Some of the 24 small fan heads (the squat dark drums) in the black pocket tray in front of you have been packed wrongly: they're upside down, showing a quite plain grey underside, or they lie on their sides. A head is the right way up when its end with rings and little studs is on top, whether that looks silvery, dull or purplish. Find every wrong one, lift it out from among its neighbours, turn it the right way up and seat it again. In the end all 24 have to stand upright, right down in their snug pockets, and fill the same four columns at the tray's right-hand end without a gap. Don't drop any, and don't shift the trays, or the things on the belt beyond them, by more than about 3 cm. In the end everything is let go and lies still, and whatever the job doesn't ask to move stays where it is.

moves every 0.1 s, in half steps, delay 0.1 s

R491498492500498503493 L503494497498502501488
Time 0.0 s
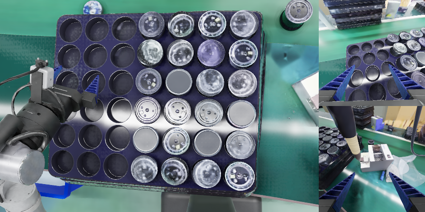C580 R601668239469554578592497539104e600614124 L419675283522563575596499473103e408657173

R481496484500496506493 L506486495495504504488
R478496480500494506495 L509480495495504504494
R480496480500494506500e476536494 L512480495494506502500
R487496488e477542498 L507486496496504501500
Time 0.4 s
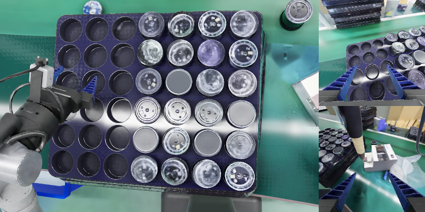C580 R598667236465554577591500542097e598615123 L420673282522566572596499471092e406656175

R485494494500498503500 L507488496497504503500
R475496492498496504500 L512490490494504505500
R473500489500496506500e482526497 L515488490494504505500
R471500488500496506500e477536498 L515488490495506504500
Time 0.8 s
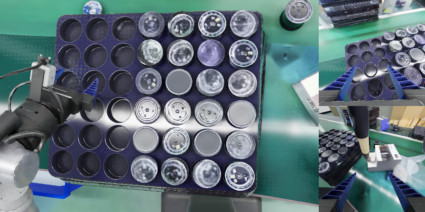C580 R594667233461553575590503544097e595620122 L422671280522569569595500469092e403654178

R472496492501496504500 L514488488495506504500
R472498492500494503500 L514488488494506505500
R473500489498494504500 L517488489493506504500
R482500491e484526503 L510490494
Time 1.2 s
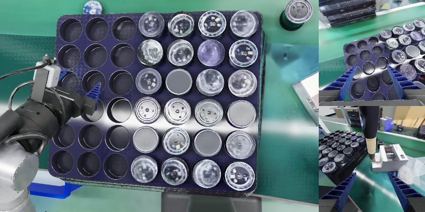C580 R588667231457552574588506547097e591624121 L425669278523573565594502465092e401652181

R482500494500498503500e480534504 L511494491497504503500
R476498499501498504500 L514498486495504504500e477480501
R471500496501496504500 L520496483494506505500e471474503
R469502495498496504500 L519498482494506505500
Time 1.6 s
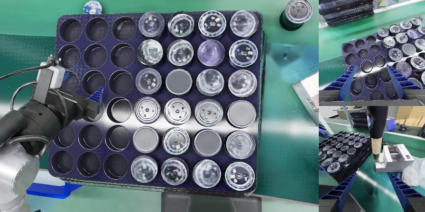C580 R584667230454551573587509548097e588628121 L427668276523575561593502462092e399650183

R469504492498496504500 L517498483494506505500
R471504493500496503500e479526502 L517498483493506504500
R471504493500496503500e477530504 L520496483493506504500e472470508
R482498500 L512496490e469466500
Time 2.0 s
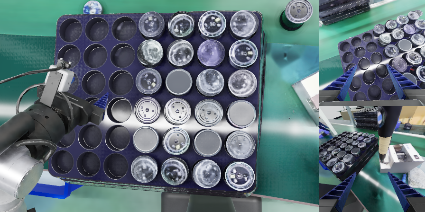C580 R578668228451551571585512551097e586630121 L431668272523579556591503459092e396647184

R482500497500498503500 L511500488498504504500
R473502496498498504500 L516506481495504504500
R471504496498496504500e484518503 L517506480493504504500
R471504496e483522504 L517502483494504502500e477468507
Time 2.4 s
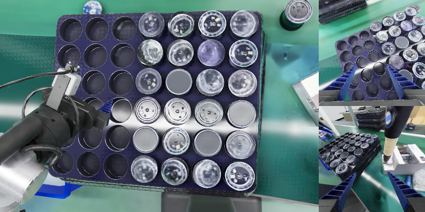C580 R573668228449550570584514552097e583632121 L434668269523582553590503456092e392642185

R470502499501496504500 L520502483495506504500e471462506
R469502497500496506500 L517506480494506505500
R469502497498496504500 L520504480494506505500
R480500498 L512502487497504503500
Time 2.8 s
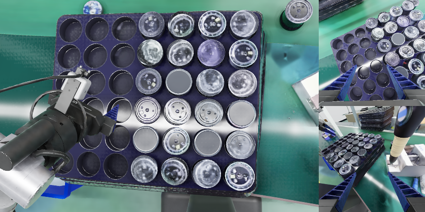C580 R567668227445549568582516554097e581635121 L437669265522584549588504453092e388637187

R480502498500498503500e486512502 L514502488497504503500e481470505
R475504498e483514501 L516506484494504502500e478462508
R470502499501496504500 L516506481494506505500
R470502499 L519506482495506504500
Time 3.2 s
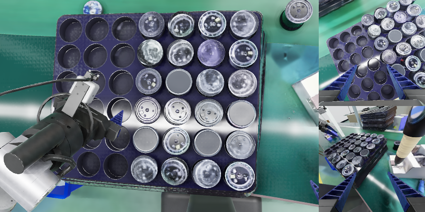C580 R562669227444548567581518555097e578636121 L440670262522587545587504451092e386633188

R470504499498496504500 L519506482495506504500
R469504497 L517508480494504502500e489474515
R470504499500496503500 L519508482494504502500e487466516
R480502498 L511504488495504504500
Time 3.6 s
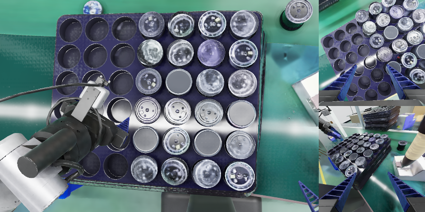C580 R556670226441547565579520557097e577637121 L443671258521589541585504448092e385630191

R482502500500498503500 L514504488497504503500
R474502501 L514508486495504504500
R470502499501498504500e502494496 L517510480495506504500e497480518
R469504497500496506500e505492496 L519508482495506504500e494474518
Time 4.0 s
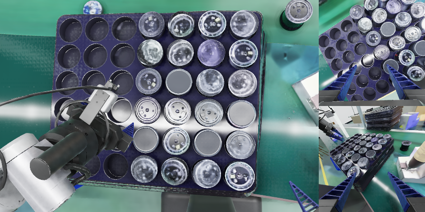C580 R552670226439546565578521558097e575638121 L446672256520590538584504446092e385629193

R469506497498496504500 L516510481493506504500
R470504499498496504500 L517510483493504504500
R469502500 L517510483494504502500
R480502501 L512504490e496478514
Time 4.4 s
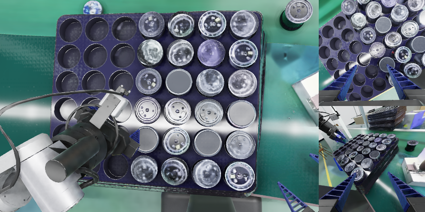C580 R546671226436545563576525560097e576637121 L449675251519593532582503443092e385625198

R480500501500496503500e510494499 L511506488497504503500e496472517
R476502499500496506500e514494501 L511510485494504505500
R470504499500496506500 L514510483494506505500
R470506499 L516510484494506505500
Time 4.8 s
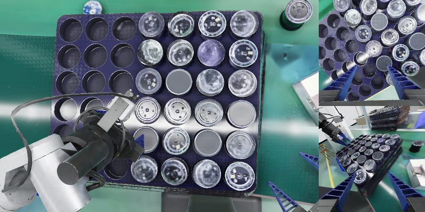C580 R541672226433543561574527562097e576637121 L452676249518594529580503440092e386623201

R470504502500496503500 L516512484493504504500e507486523
R470502502500496506500e508504506 L516512484494504502500e504480523
R472504500500496506500 L513510484494506505500
R482504497 L511506491497504503500
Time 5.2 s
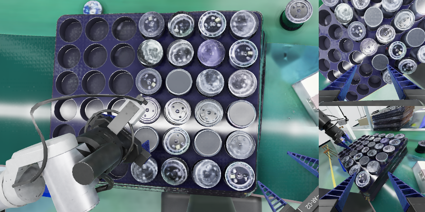C580 R535672226431541559572529564097e576638121 L455679245516596524578503438092e387622205

R482504500498498504500 L508506494497504503500
R476504502498496504500 L508508491494504502500e504482517
R474504503498496504500 L509510489493504504500e505478522
R477504501498496504500 L505508493495504504500
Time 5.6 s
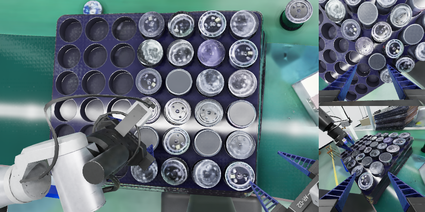C580 R530673226428540557569531565097e576639122 L457680243515597520576502435092e389621208

R479504500500496506500e511502507 L508508494495504504500
R480504501e512500505 L506508492495504504500
R482504500500496503500 L506506495e503484513
R484502500 L505506493496502501500e500478513
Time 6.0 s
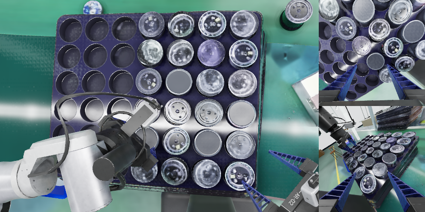C580 R526674226426538555567534566097e577640124 L458682242513598516574501433092e391621211

R487504500500498503500 L502504496
R487502500500498503500 L503504497497502503500
R488502502500498503500 L505504496
R493502501 L503502497e502486509
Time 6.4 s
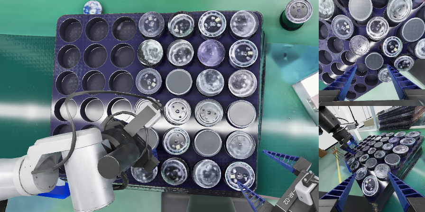C580 R523674226424537554565535568097e577641125 L459683241512598514574501432092e391618213

R493502501498498501500 L502502499498502501500e501480510
R492502499498496504500 L502504499497504503500
R492502499 L502504499
R493504501500496503500 L502504499497502503500
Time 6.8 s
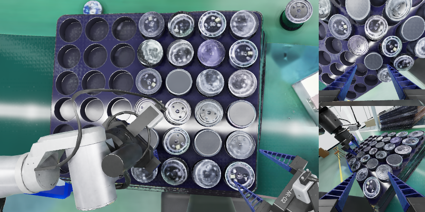C580 R522674226423536553563536568097e578642126 L459683240511599512573500431092e392616215

R493502501 L500504497
R493502501500496503500 L503504497497502503500e503486510
R492502499498496504500 L502504499496504501500e503484510
R493502501 L500502500
